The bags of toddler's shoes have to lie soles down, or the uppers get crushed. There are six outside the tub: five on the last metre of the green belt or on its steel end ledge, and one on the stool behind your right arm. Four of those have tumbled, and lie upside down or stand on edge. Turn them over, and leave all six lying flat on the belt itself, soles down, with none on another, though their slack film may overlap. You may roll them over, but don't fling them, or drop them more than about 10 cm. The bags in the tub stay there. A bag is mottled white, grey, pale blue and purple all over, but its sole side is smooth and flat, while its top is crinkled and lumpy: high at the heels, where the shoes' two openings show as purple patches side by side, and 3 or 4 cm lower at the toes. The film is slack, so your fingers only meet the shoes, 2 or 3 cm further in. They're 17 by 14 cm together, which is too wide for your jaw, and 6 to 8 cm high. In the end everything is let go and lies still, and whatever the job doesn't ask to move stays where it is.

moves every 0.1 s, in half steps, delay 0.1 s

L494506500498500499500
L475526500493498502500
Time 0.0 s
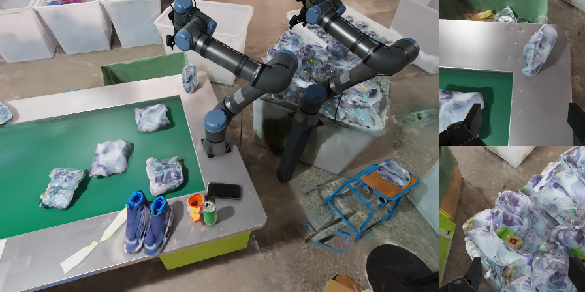C551 R617674629484588544593499537087 L449669565482587545594502534087

L449556497485494502500
L426588497476490504500
L410614497469488507500
L402634497464488511500
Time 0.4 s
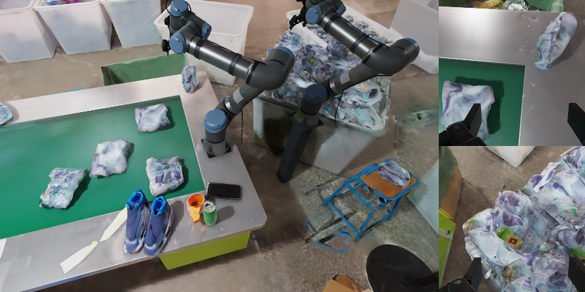C551 R617674629484588544593499537087 L440680564478591535593508537087

L401650493461486515500
L407658490458484518500
L418660489457484522500
L431654486458486526500
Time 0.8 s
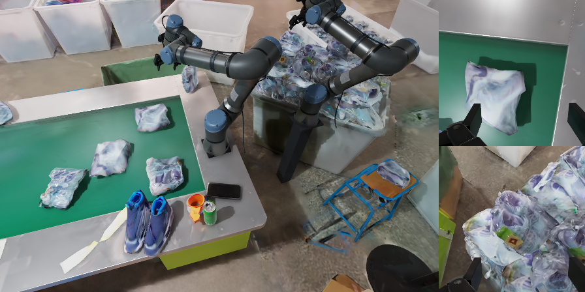C551 R617674629484588544593499537087 L423706563467594510587526541087

L447644482459486529500
L463630476463488532500
L478612474465488532500
L489592470469492531500
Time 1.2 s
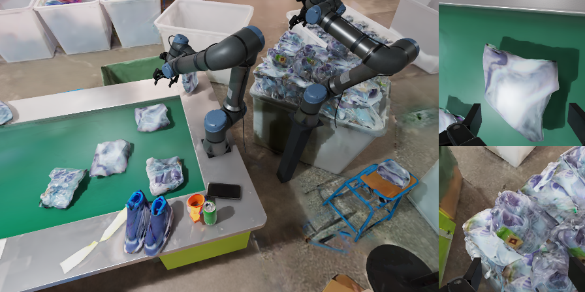C551 R617674629484588544593499537087 L413731560450585484577552538087

L499572473475492531500
L504552476481496526500
L507536481486496521500
L503520488491498512500
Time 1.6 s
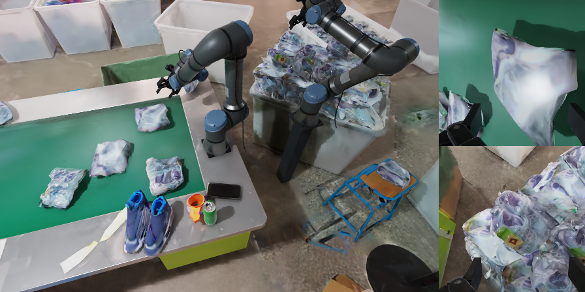C551 R617674629484588544593499537087 L413744555437572470564570532087

L502510494497500505500
hold
hold
hold
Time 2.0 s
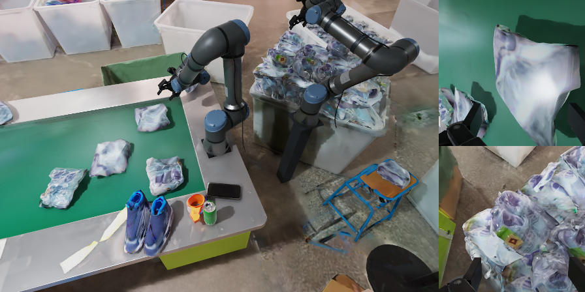C551 R617674629484588544593499537087 L413745554434568468561573530087

hold
L497512497497500503500
L495522495496500507500
L494532492493500511500
L493532494495502511500
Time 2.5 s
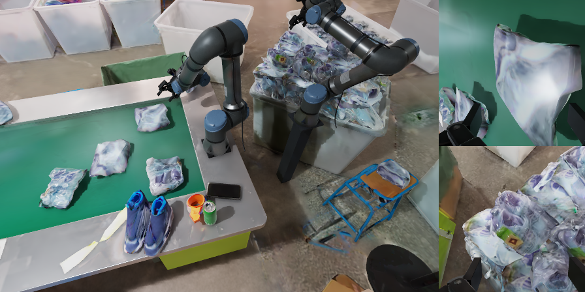C551 R617674629484588544593499537087 L412748553433566467559575530087

L493534494493502511500
L493534494493502511500
L495528495493500511500
L495528495495502511500
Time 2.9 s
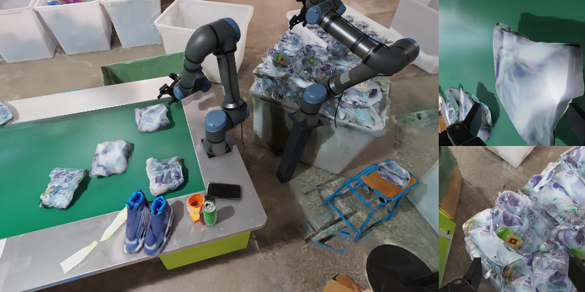C551 R617674629484588544593499537087 L411753552428560465554580526087

L495528495495502511500
L496534493495502511500
L494532492493500511500
L494532492493502511500
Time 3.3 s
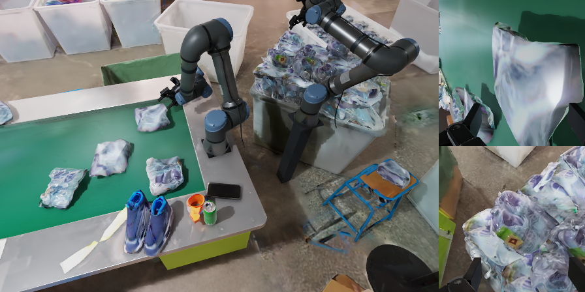C551 R617674629484588544593499537087 L410759551424554464548584524087

L493532494493502511500
L495528497496502509500
L491526494496500507500
L484522492496502507500
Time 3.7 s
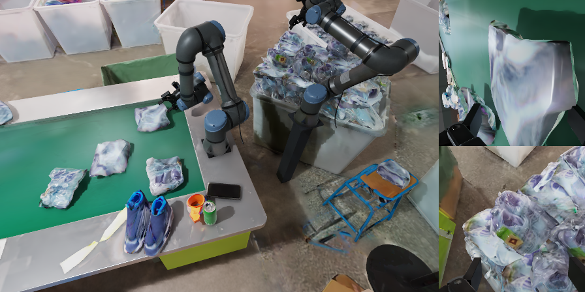C551 R617674629484588544593499537087 L409764550420547463543588520087

L480524489496502507500
L478524488496502507500
L486516492
L482510491
